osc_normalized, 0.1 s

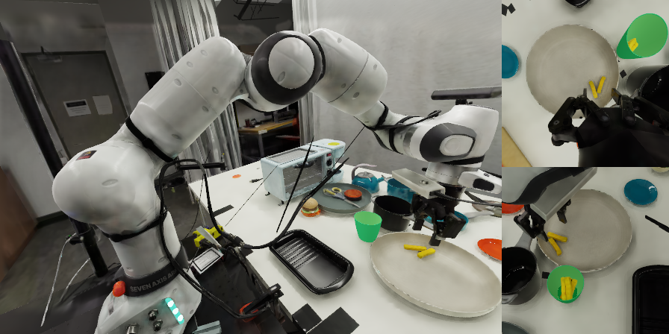R 656 -206 68, -17 10 -98, 53 85 0, 61. Camera 61 -420 504, 40 86 -32, 87 -46 -16

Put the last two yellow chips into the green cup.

[-0.007, 0.004, -0.031, 0.000, 0.000, 0.000, -0.41]
